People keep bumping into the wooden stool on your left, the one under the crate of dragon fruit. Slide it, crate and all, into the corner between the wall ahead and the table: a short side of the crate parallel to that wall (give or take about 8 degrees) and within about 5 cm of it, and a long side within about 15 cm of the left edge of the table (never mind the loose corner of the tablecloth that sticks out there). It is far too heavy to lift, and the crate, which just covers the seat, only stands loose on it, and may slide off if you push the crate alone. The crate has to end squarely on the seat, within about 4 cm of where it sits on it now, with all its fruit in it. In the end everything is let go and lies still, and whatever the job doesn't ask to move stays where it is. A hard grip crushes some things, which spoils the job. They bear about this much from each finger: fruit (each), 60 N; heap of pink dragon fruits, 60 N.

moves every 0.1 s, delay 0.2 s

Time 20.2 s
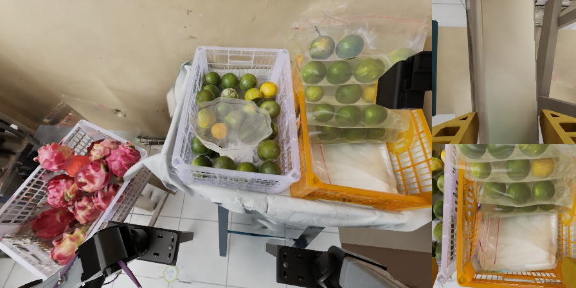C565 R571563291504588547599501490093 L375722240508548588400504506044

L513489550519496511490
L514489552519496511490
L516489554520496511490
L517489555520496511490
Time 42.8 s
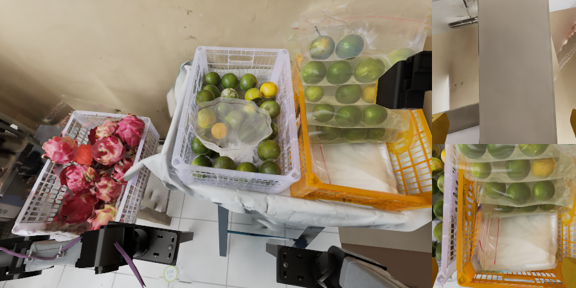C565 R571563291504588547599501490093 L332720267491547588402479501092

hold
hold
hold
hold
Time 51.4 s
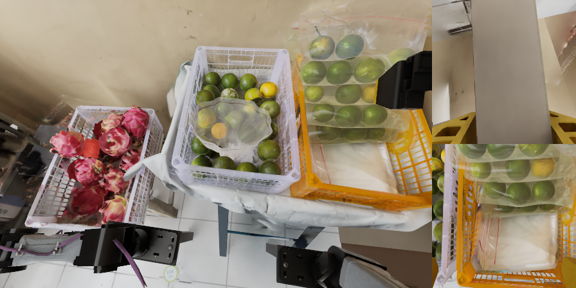C565 R571563291504588547599501490093 L340721273485551585403475497043

L504500504
L503500504
L503500504
L503500504
L504500504
L506497508501504505490
L509496514502507508490
L511495519502509511490
L513494525503511514490
L516494530503514517490
L519493536504516519490
L520492541505519523490
L520490546505521526490
L522489552506523529490
L524488556506526532490
L525488557506525532490
L526487557506525532490
L527487557506525532490
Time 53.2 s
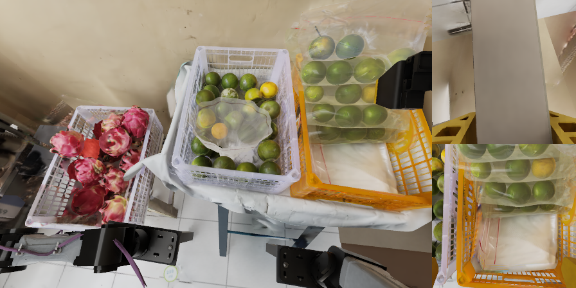C565 R571563291504588547599501490093 L341721273485551585403475497043

L527486555506526532490
L527486555506526532490
L528485555506526532490
L529485556507526532490
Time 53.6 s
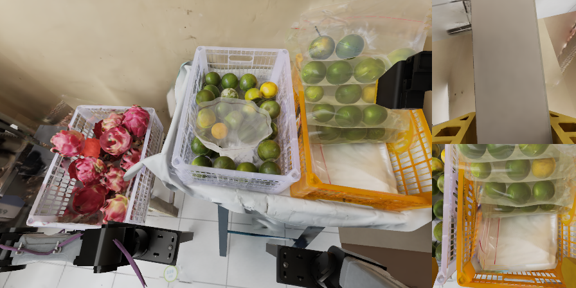C565 R571563291504588547599501490093 L341721273484551585403475496043

L529485557507527532490
L529485557507527531490
L529485558507527531490
L531485558507527531490
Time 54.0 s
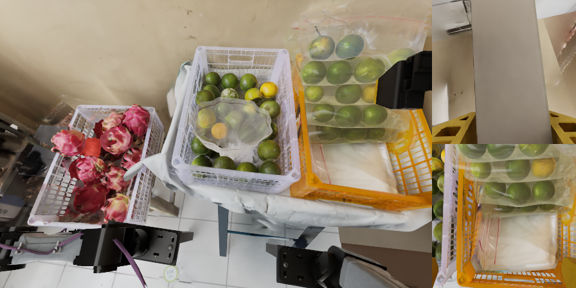C565 R571563291504588547599501490093 L342721274483551584403475496043

L532484559507527531490
L532485566507529532490
L533487563507527531490
L530486561507526530490
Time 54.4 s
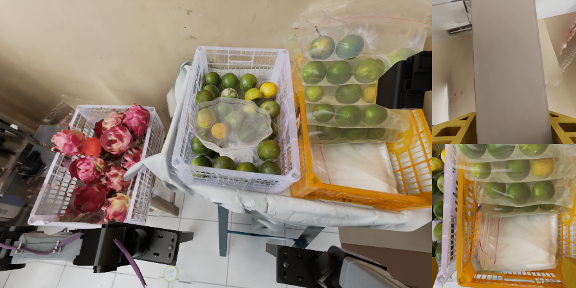C565 R571563291504588547599501490093 L342721274483551584403475496043

L531485559507526529490
L531485556508525528490
L532485556508525527490
L532485557508525526490
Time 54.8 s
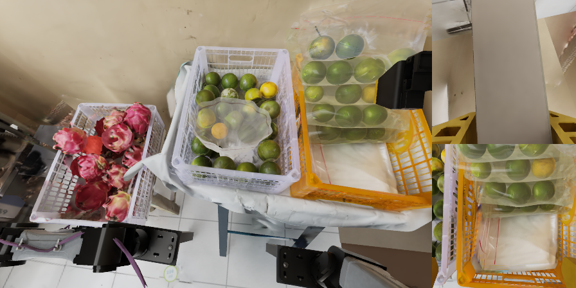C565 R571563291504588547599501490093 L343722277483551584403475496043

L533485558508524525490
L533486559508524524490
L538486566508526525490
L536488562508524524490
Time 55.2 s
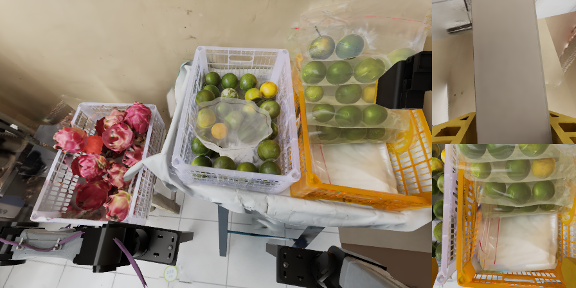C565 R571563291504588547599501490093 L344722277483551584403475496043

L538487569508526526490
L535488564508523525490
L532487561509523523490
L537487567509525525490
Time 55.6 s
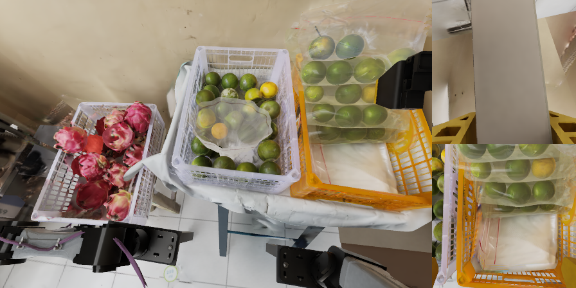C565 R571563291504588547599501490093 L344722278483551584403475496043

L536488563509523523490
L533487560509522522490
L535486555509522520490
L539487564509524522490
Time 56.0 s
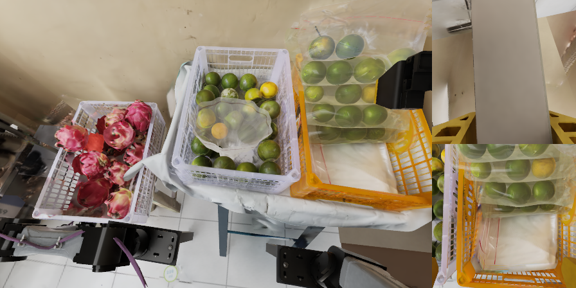C565 R571563291504588547599501490093 L345722280484551584403475496042

L538489561509521520490
L535487558509521519490
L540487563509523520490
L538488560509520518490
